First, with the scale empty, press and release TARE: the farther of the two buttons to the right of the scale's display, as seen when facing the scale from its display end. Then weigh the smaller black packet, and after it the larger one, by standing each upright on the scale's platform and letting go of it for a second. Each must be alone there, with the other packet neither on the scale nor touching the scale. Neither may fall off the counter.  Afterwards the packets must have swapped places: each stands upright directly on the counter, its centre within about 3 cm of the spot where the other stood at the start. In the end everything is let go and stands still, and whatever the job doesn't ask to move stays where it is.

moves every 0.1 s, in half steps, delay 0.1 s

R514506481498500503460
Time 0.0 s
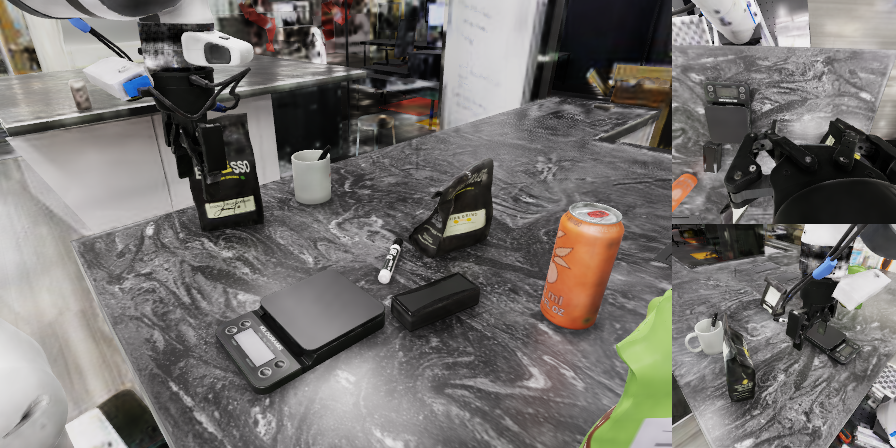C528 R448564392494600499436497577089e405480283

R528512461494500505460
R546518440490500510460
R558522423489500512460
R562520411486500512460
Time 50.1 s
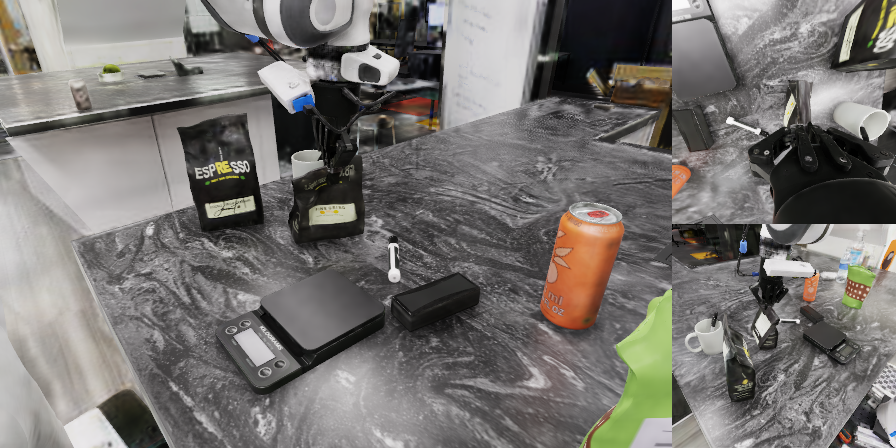C528 R495571420491599514461483590010e433476317

R504506518504500498540
R504504518504500498540
R504502518504500498540
R504502518504500498540
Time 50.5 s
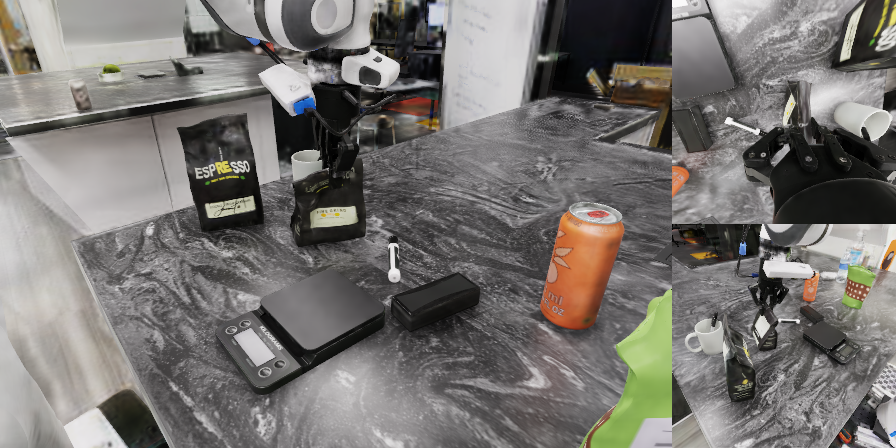C528 R495572421491599514461483590032e433476317

R502504514502500497535
R502504511501500498526
R501504506500502500517
R502502501500502500508
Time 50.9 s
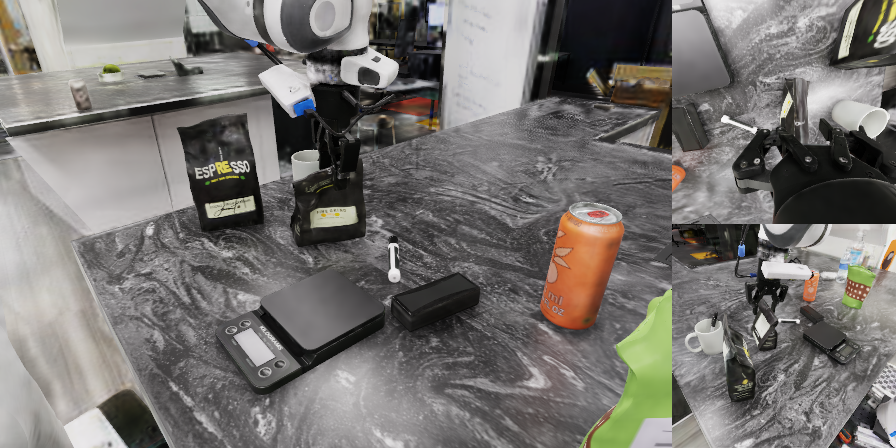C528 R495572422492598516460482590067e433476317

hold
hold
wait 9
R501472498
R500444497
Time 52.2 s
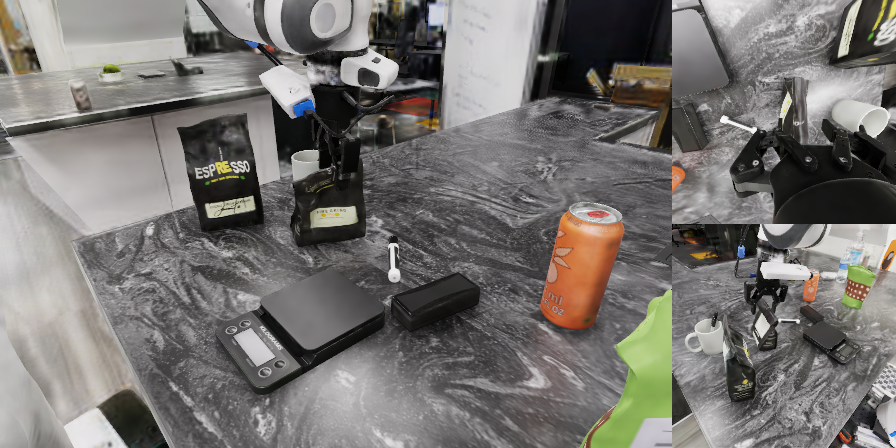C528 R495572423492598516461482590071e433476317

R485410489496502499500
R469386475491502499500
R441386479487504498500
R419394488487504498500
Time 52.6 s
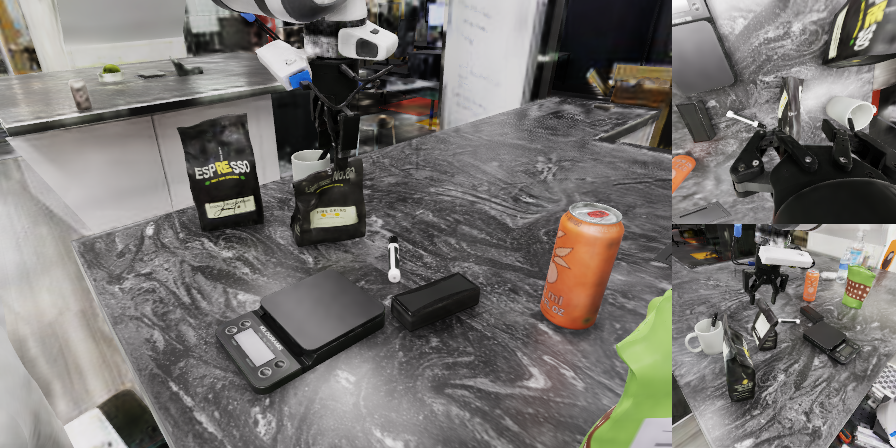C528 R495561423494599515462484591071e431475316

R406414503487504498500
R405432512488504499500
R408446517488504499500
R413454521487502501500
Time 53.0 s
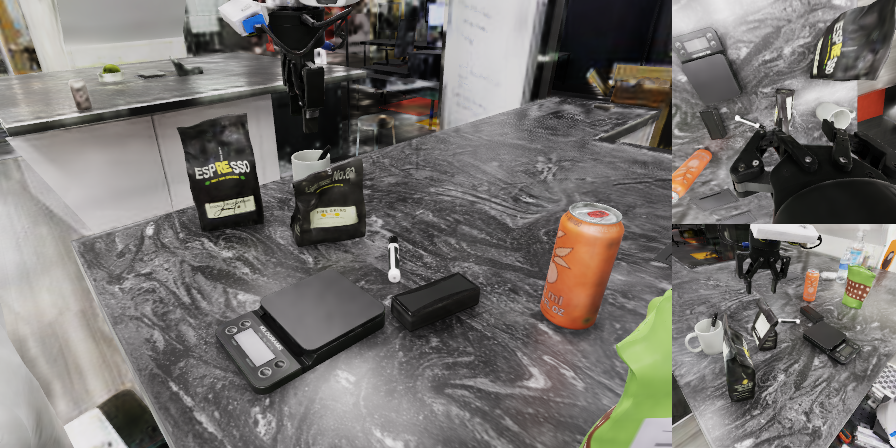C528 R483547424497599511464489593071e426475312

R411462524487502501500
R410466529487502501500
R408474532487504501500
R408480535484504501500
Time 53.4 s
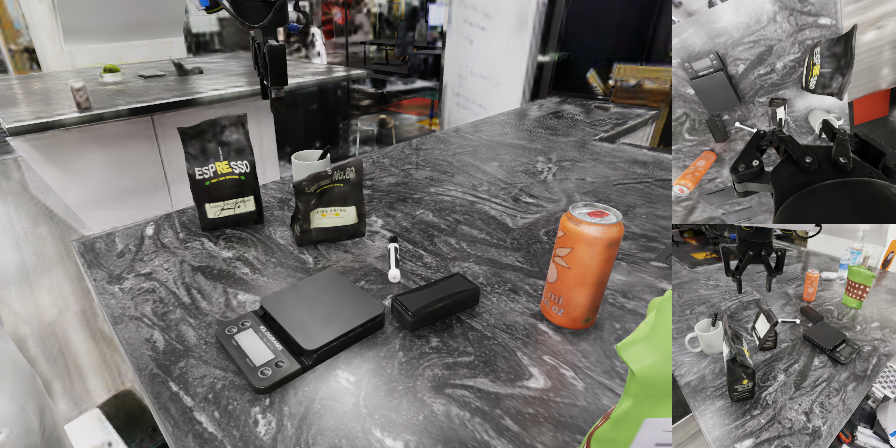C528 R471541428499600507466493594071e424475313

R406486538484504501500
R410490539484504501500
R433496531488502503500
R441498527488502503500
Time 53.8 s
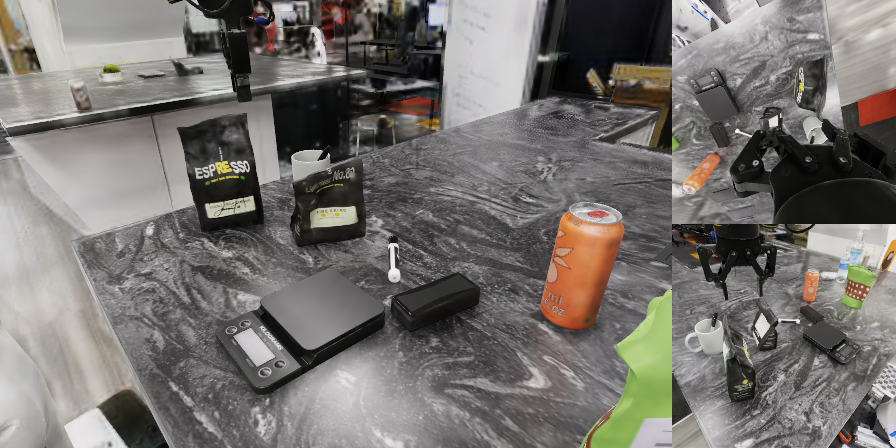C528 R458538433502600502469498595071e424475316

R449498522489500505500
R452498522490500503500
R454498519490500503500
R462498512490500503500
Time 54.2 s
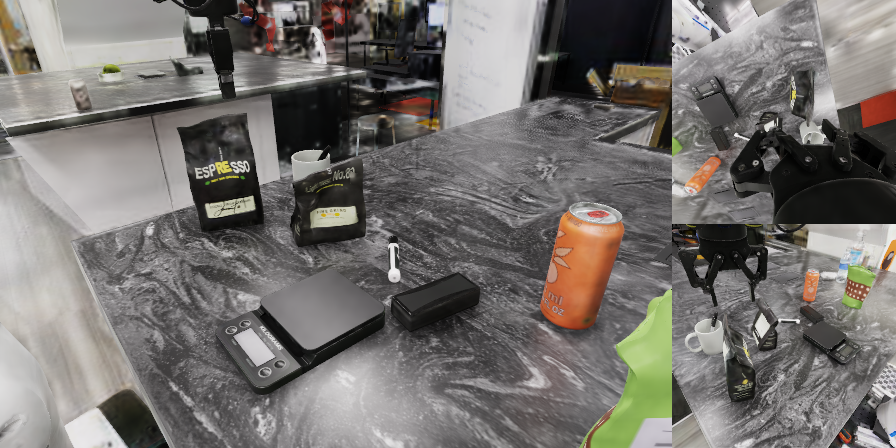C528 R452538436502600500470501596071e426476319

R466498510490500503500
R469498509492498504500
R469500509492498504500
R467500508492498504500
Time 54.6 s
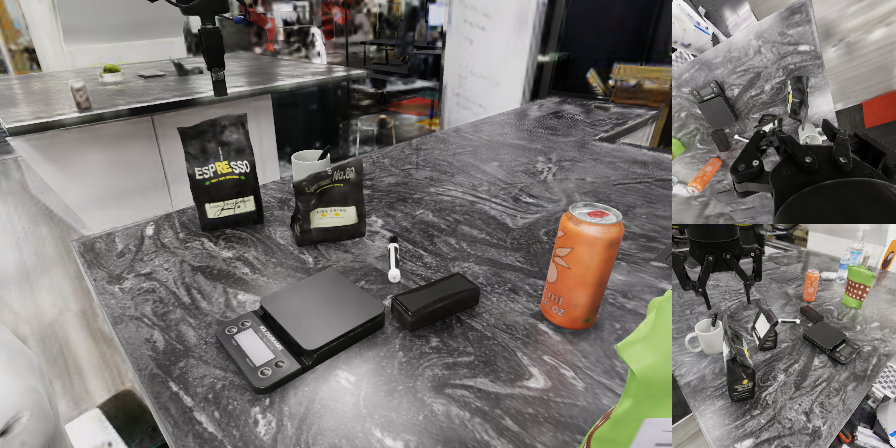C528 R448537438502600498471503596071e427476322

R468500506493498503500
R468500506493498503500
R473500503493498503500
R479500502493498503500
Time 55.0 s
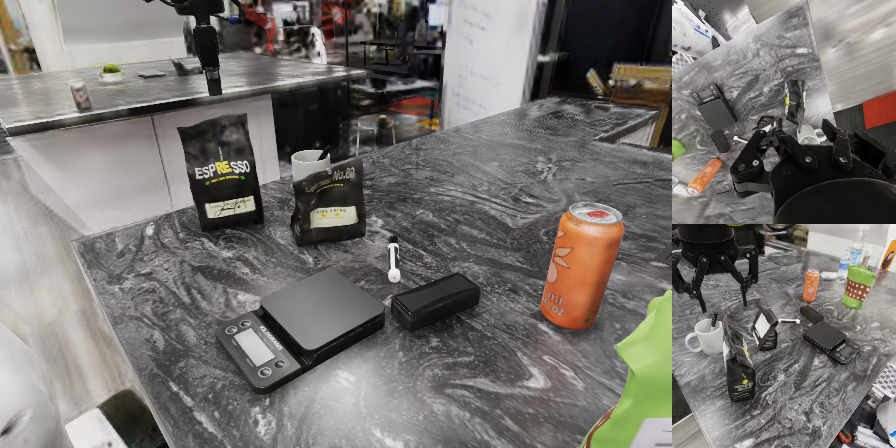C528 R446537439502600497472503596071e428477323

R483500500493498503500
R484500498493498503500
R484502498493496503500
R484502498495496504500
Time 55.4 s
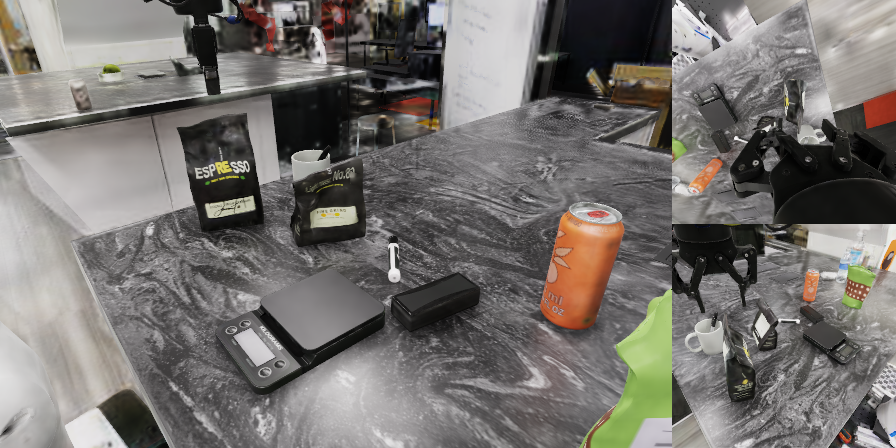C528 R445537439502600497472504596071e428477324

R486502499495496504500
R491500499
hold
hold
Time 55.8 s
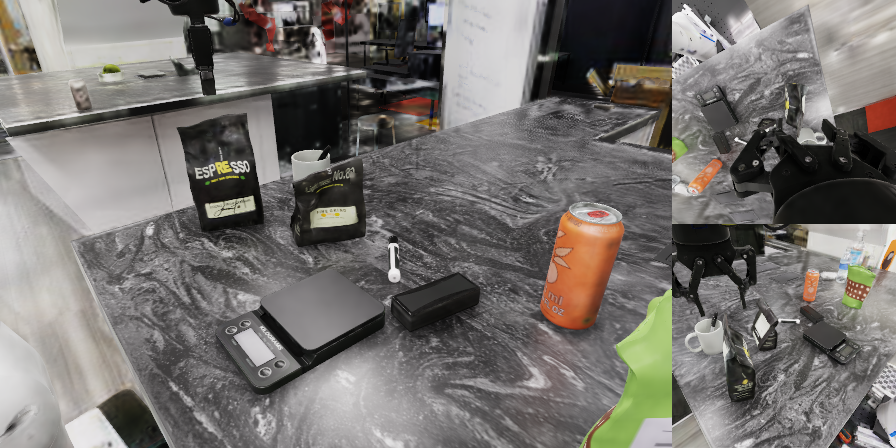C528 R443537439501600494471506595071e429477325

hold
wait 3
R501518498
R503536500
R503560500
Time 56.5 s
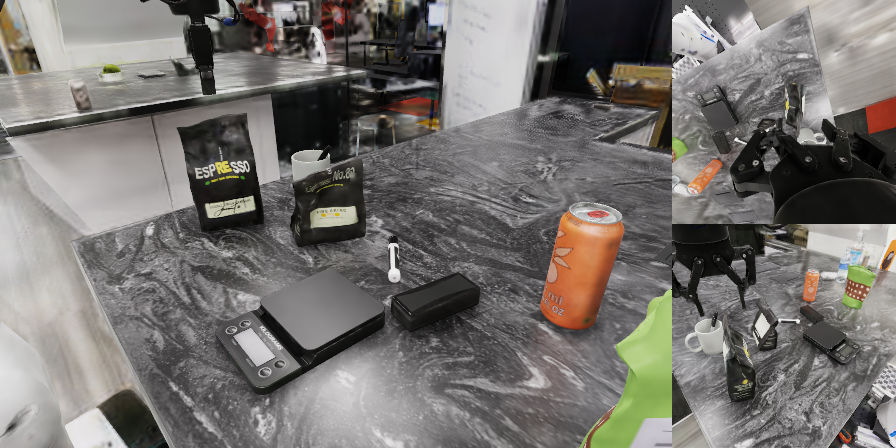C528 R443538439501600494471506595071e429477326

R502578501503498500500
R502582504
R502580501
R503566500
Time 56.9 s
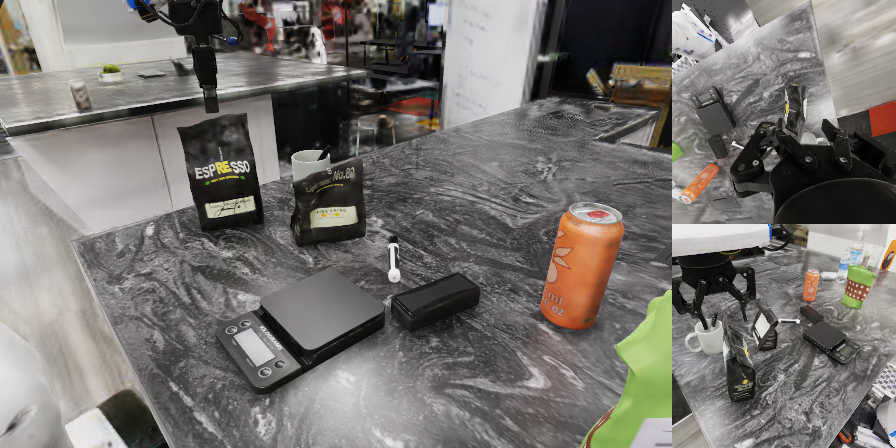C528 R443546439500600492470507595071e430477326

R503554500
R504536498504498498460
R504524501506498499460
R504514501506498499460
